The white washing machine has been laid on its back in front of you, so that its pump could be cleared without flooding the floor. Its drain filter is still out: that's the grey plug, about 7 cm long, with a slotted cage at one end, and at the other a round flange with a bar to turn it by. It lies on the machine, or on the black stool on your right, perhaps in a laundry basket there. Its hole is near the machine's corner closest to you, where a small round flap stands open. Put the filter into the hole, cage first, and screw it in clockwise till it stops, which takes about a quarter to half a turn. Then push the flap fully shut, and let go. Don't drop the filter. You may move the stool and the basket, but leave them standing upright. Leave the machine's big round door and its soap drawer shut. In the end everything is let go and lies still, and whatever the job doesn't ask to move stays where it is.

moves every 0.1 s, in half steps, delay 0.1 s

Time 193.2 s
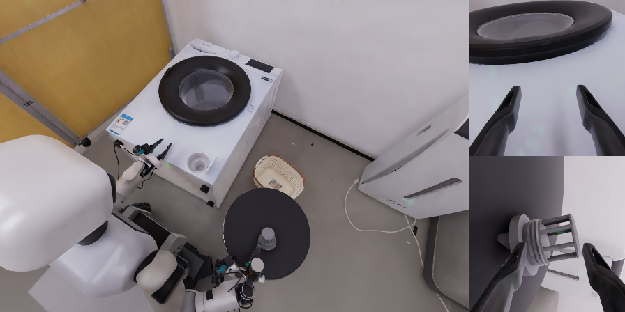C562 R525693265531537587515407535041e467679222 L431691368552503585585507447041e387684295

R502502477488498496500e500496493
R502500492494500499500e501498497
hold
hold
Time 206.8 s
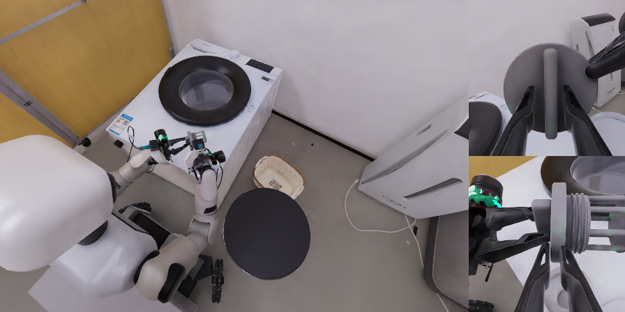C562 R466659347457530585590513541009e478673273 L461661351592471528534520408014e390679311

L500500500500500500493
L500500500500500500493
L500500500500500500493
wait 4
R500500500500500500516
R500500500500500500516
R500500500500500500512
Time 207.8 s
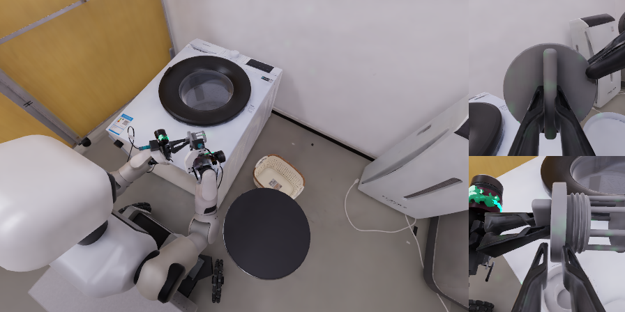C562 R466659347457530585590513541011e478673273 L461661351592471527534520408008e390679311

hold
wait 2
R505496490
R510492479
R516492476
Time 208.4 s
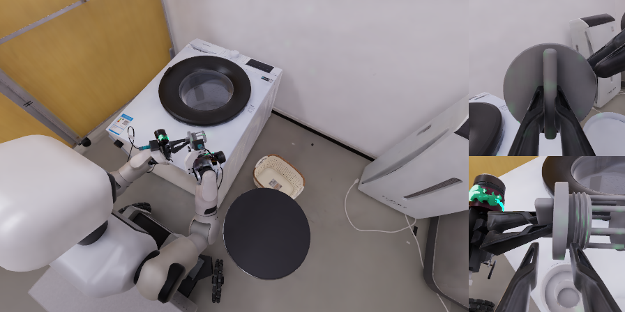C562 R466659345456530585590512542023e479673273 L461661351592471527534520408008e390679311

R514492477
R509496485
R527476497498508501477
R547456503498516501477e529474512
